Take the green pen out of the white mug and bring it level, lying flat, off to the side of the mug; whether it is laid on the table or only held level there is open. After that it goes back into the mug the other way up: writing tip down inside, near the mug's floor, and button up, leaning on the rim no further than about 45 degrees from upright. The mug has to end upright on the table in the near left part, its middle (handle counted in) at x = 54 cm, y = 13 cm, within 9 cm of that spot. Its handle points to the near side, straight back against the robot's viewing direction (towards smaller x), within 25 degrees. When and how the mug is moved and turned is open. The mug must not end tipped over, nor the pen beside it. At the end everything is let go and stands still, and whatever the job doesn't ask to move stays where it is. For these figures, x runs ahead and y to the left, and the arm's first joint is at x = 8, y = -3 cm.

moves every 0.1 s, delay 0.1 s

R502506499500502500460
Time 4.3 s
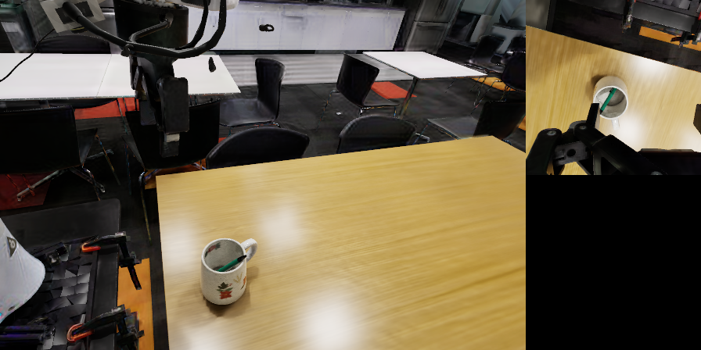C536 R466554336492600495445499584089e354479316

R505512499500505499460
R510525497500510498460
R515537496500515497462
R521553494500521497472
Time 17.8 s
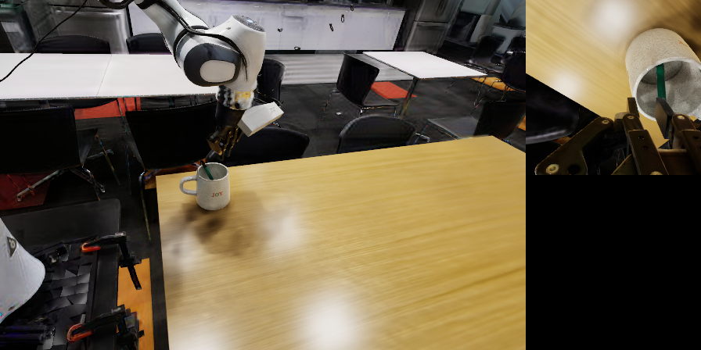C536 R480610417482597515442502418024e411482348

R494495488512499519500
R495498499508499513500
R496500505506498508500
R497500508504498505500
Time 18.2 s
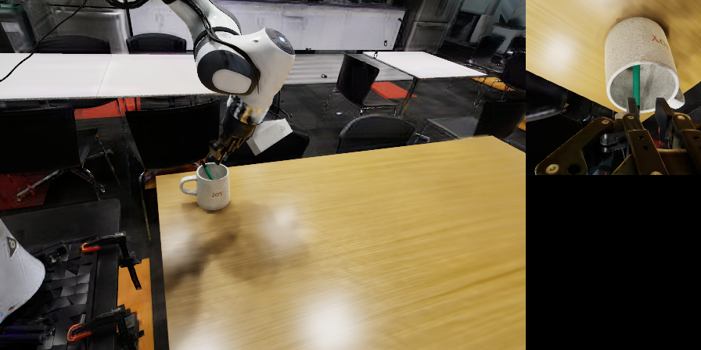C536 R479608410467591523442500419024e414482345

R497500507504499504500
R498499506503499504500
R498499505503499504500
R500499504503499503500
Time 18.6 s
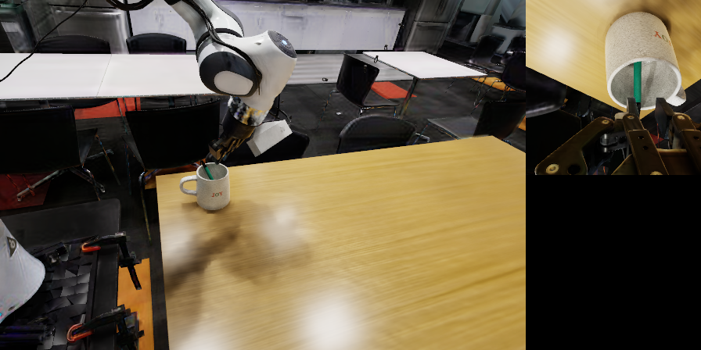C536 R478608411465590524443500418024e415483345

R501500503
hold
hold
hold
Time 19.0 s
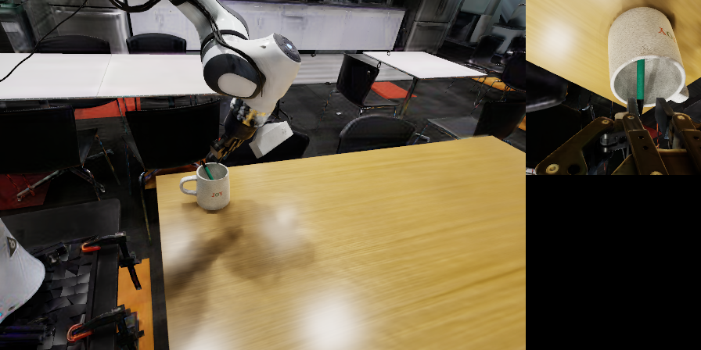C536 R478608412463589526443500418024e416484345

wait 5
R495506500499501499500
R491513500499502499500
R484526503499503499500
R479538505499504499500
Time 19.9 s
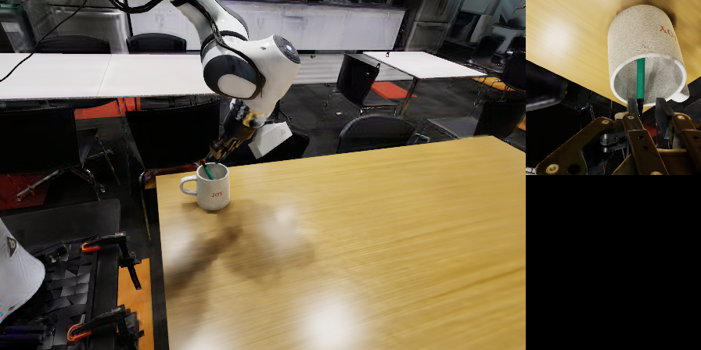C536 R477609412462589526443500418024e417484345

R479543507499503498500
R481544509499502498500
R486536508
R490529507
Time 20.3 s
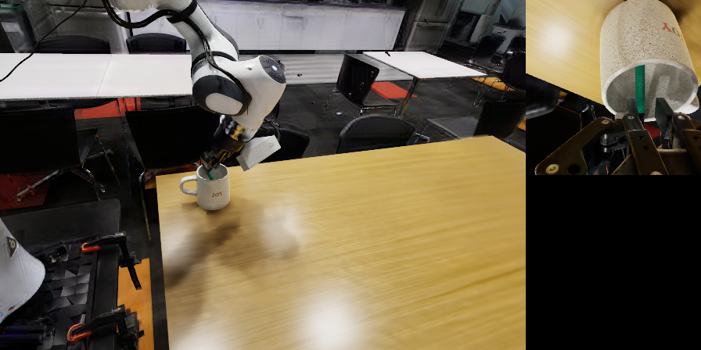C536 R471619414462588527441499419024e419485347

R495519504
R498512502
R500507501500501497500
R501505500500501497500
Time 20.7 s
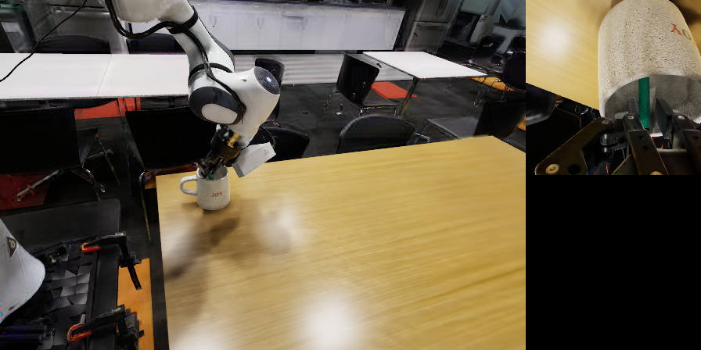C536 R469624416461588527441499419024e421487348

R499504500
R499503499
R499501499500500499476
R500499498500500499476
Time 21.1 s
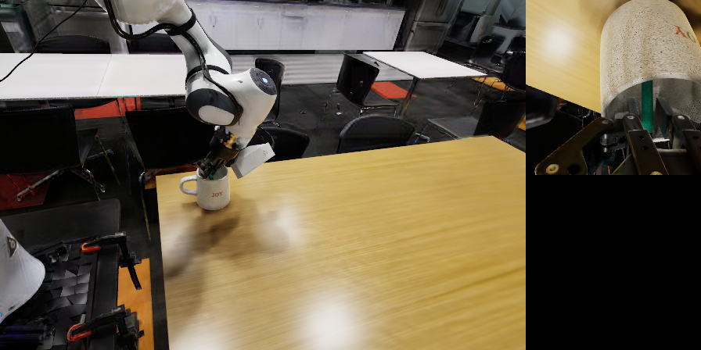C536 R469625416463589527441500420023e421487349

R501498498500500500479
R501498498500500500488
R500498498500500500490
R500498499500500500490
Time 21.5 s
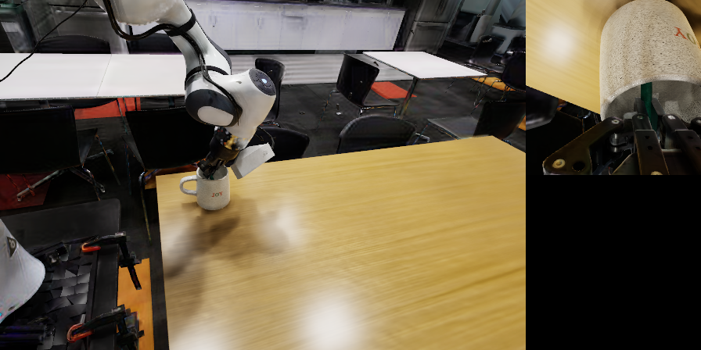C536 R470625416464589527441501420010e421487349

R499498499500500500490
R499498499
R499498499
hold
hold
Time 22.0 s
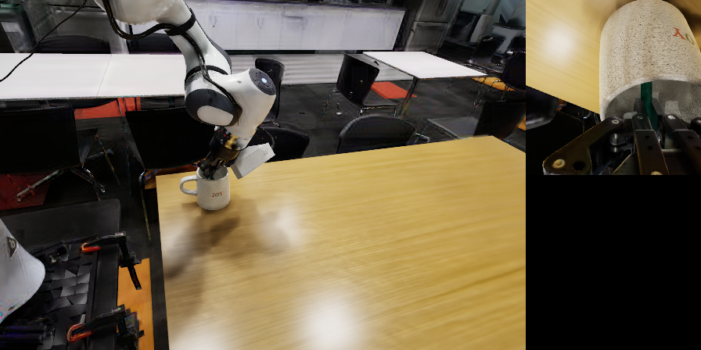C536 R470625416464589527440501420010e421487349

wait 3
R499493501
R498487501
R496476503
R494467504
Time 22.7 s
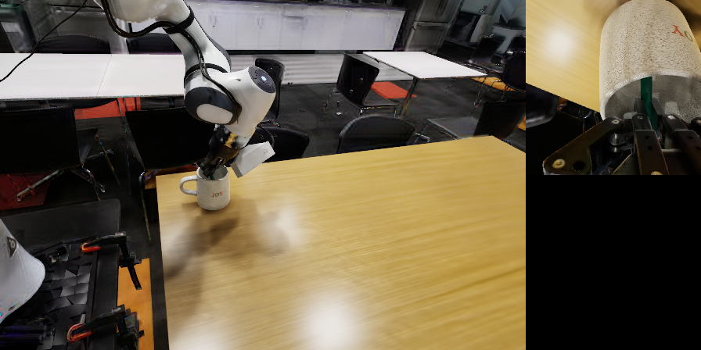C536 R470624416464589528441501420010e419486348

R489455507
R485447509
R483443510
R482443510498502501490
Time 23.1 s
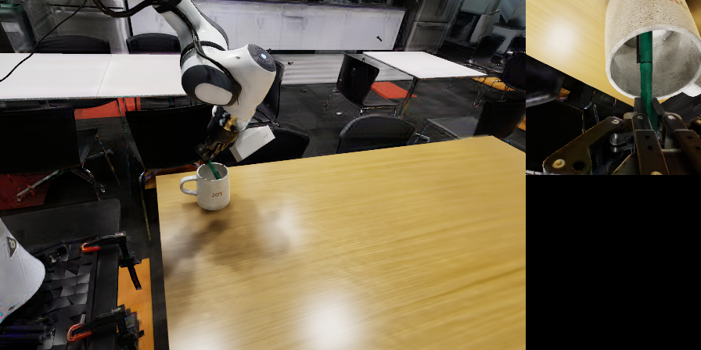C536 R468612418464589528442503418010e412482346

R484454508498502501490
R487465505497502501490
R491481503497503502490
R494493501497503502490
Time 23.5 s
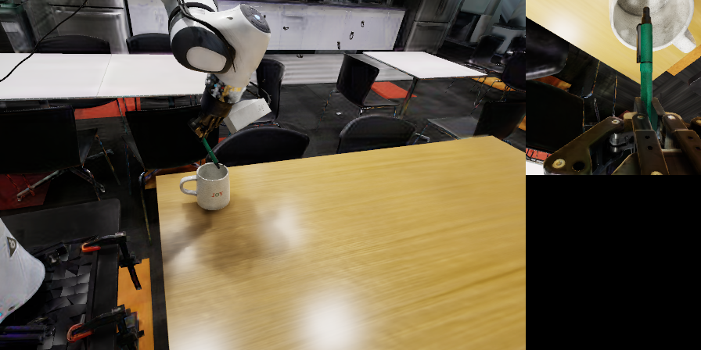C536 R464597420465589528443503418010e403478344

R496500500498503502490
R497502500498502502490
R498502501498502502490
R499501501498502502490
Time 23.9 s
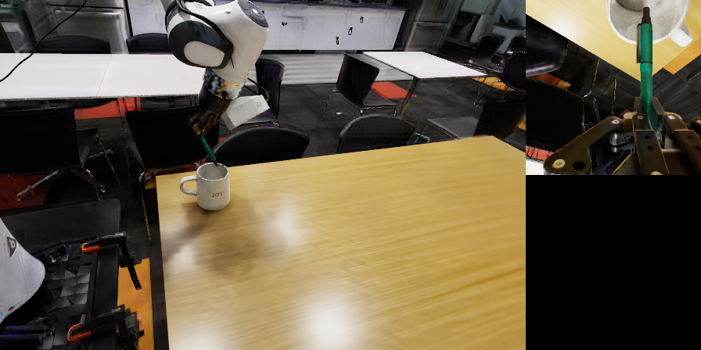C536 R463596420464589528442503418010e402478343

R499501501498502502490
hold
hold
R502501500
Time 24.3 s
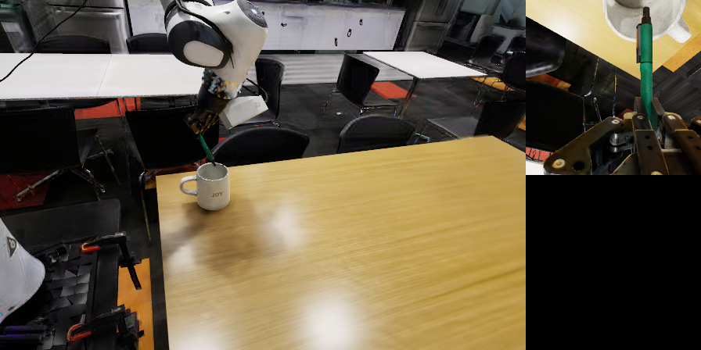C536 R462596421464589527441501420010e402478344

R503501500
R503501500
R503501500
R503501501
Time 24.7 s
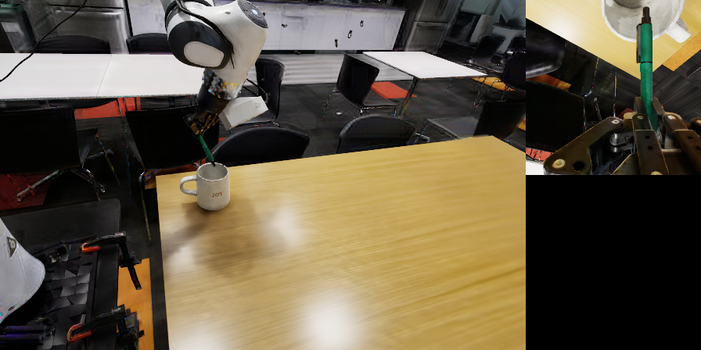C536 R462596420463589528440500420010e402478344

R502500501
hold
hold
hold
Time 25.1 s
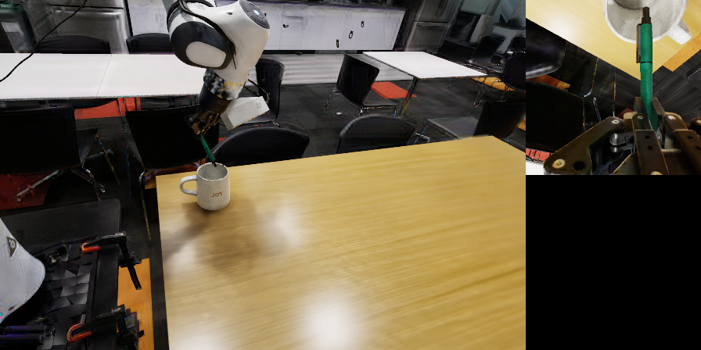C536 R463596421463589527441500419010e403478344

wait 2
R505502502498500497490
R511503504496500494490
R524507509492500489490
R536510515490501484490
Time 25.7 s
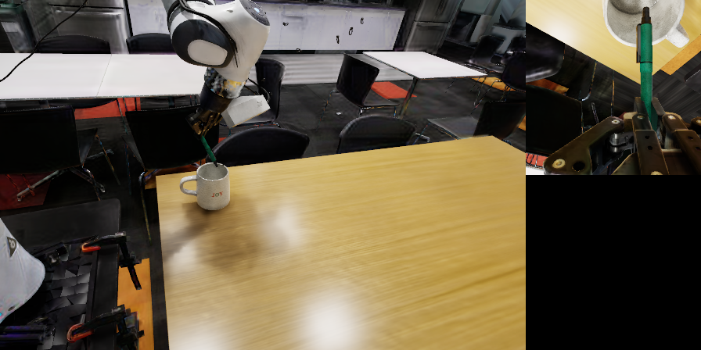C536 R465597420465591524441499419010e403478344

R549516522486501477490
R558520528483500473490
R560531531482500471490
R559541532481500471490
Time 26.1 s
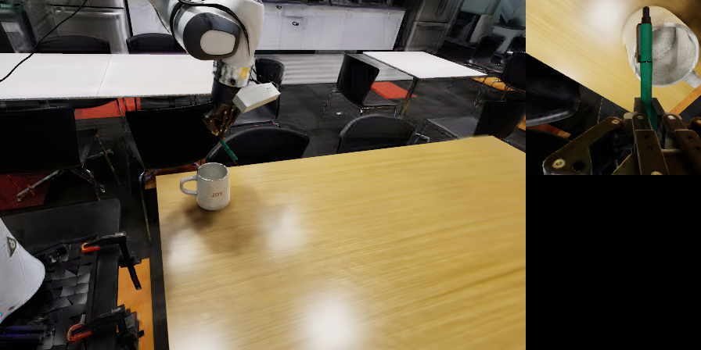C536 R478600423487599507441498419010e408481348

R552556528483500473490
R546567525484500474490
R539572522486500476490
R535573520486500478490
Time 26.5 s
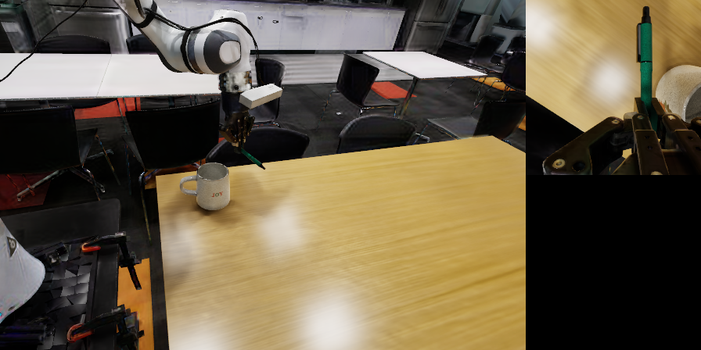C536 R493614428515598487441498419010e417489359

R528565518490500482490
R523557516493499486490
R516547513497499491490
R511539510499499494490
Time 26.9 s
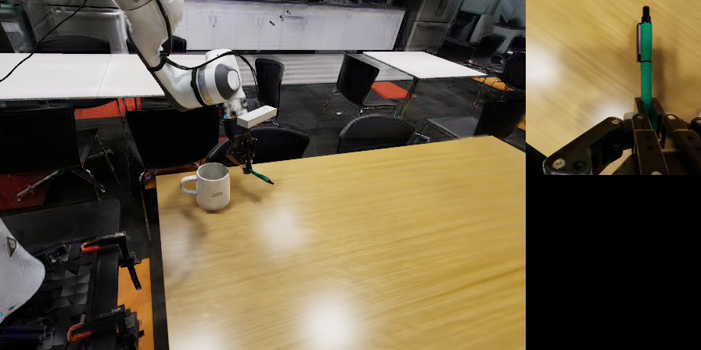C536 R499633431531591474440498420010e424500372

R507529508500499497490
R505521508
R503513507502498498490
R502507507502498498490
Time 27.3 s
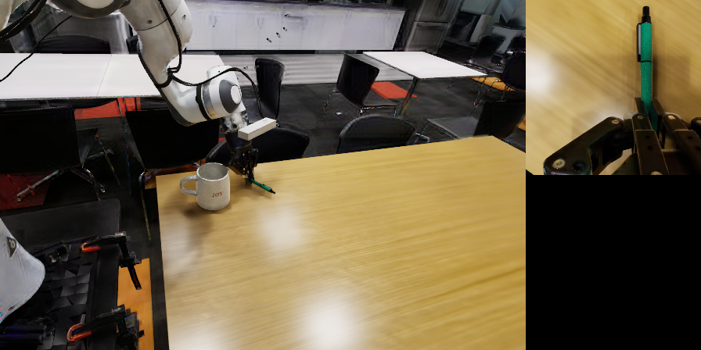C536 R501642432533590472439498420010e426507377

R501503506502498498490
R500501506
R499501506502498499524
R498502505501498499524
